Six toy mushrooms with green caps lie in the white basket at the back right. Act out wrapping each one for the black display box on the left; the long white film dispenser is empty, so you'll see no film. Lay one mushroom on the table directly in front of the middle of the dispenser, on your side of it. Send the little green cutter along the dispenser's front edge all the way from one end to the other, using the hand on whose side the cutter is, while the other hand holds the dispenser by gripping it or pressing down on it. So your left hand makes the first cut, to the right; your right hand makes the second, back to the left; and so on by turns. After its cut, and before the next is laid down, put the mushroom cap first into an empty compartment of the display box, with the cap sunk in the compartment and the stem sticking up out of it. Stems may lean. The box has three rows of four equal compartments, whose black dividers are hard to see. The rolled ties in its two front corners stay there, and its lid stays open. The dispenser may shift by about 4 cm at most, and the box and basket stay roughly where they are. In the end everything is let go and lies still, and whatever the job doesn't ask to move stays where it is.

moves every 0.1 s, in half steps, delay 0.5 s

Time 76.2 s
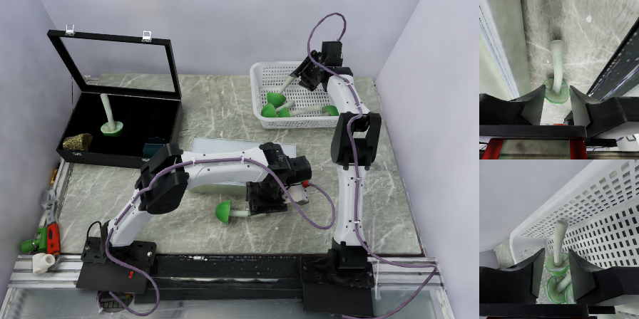C561 R559713453473562574573563473041 L516718331498600499509499400043

R503486493 L500492498
R503492491 L500494500
R503496491 L500494500
R503496493 L500494500
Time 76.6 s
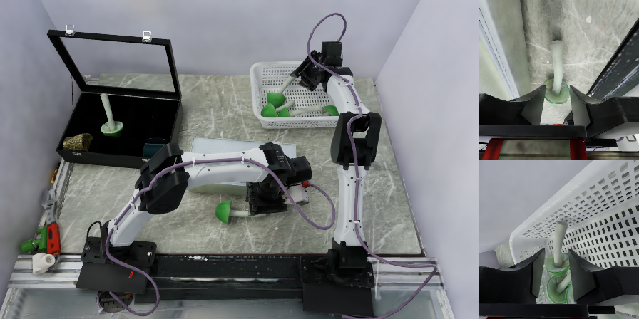C561 R559713453474562574572564473041 L517718331498600499509499400043

R499494496 L500494502
R498492498 L500494502
R498490500 L502494502
R498490500 L502494502
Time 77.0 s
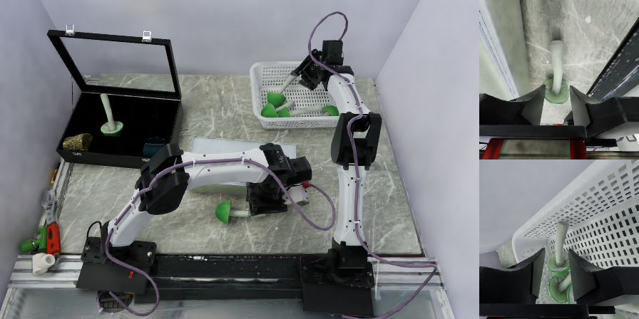C561 R559712453474562574571564472041 L517718331498600499509499400043

R498490500 L502494502
R498490500 L502494502
R498490500 L502494502
R498490500 L502494502
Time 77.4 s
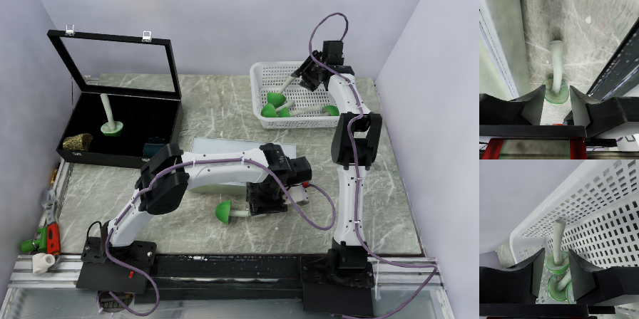C561 R560713452474563573571564470041 L517718331498600499510499400043

R493500507506510501500 L513522504503502493500
R488510514511518502500 L523550506502502489500
R486514516511520502500 L525558506502502489500
R478524516508514501500 L517562503501502494500
R468526515506508499500 L512558502502500498500
R467530511 L504558499
R471542509 L493560497499500506500
R477554506497502496500 L487560496497502509500
R481562505495502497500 L485560494496502511500
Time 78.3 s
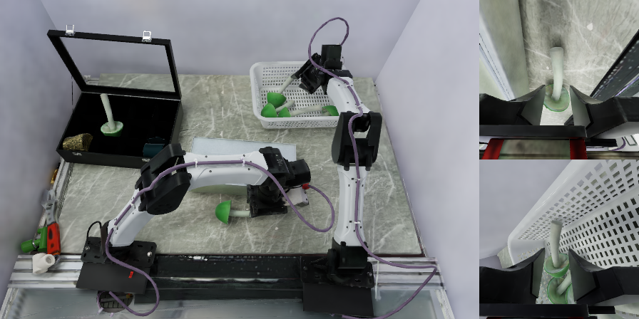C561 R560715453477562575568565467041 L518723332501600500510500400043

R484566503493502497500 L485556494496502511500
R484572503491502497500 L489550496498502511500
R484576503491502497500 L489546496497500509500
R482580503491502497500 L489540496497500509500
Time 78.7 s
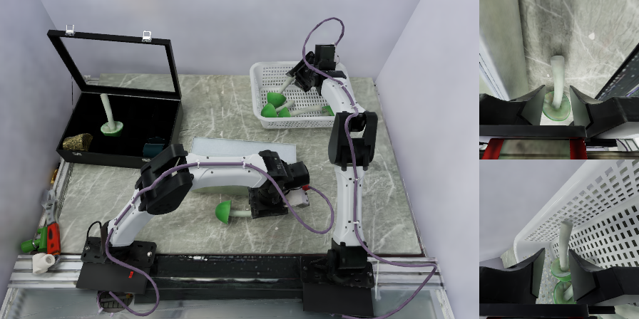C561 R555714455478559578568567469041 L519726332504600501510501400043

R483576505491502497500 L489540496497500509500
R483570505493500497500 L489538496497502509500
R486564504493502497500 L489538496497502509500
R489554506 L489534496497502509500
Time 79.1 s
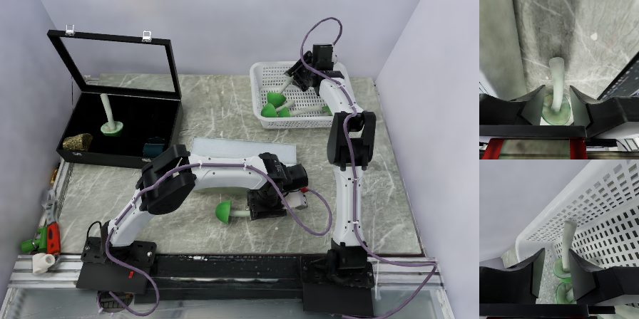C561 R554714455477558578568567470041 L518729332503600501510501400043

R491548507 L493522495497500507500
R493546507 L498508498
R493546507
R491546507 L502494500
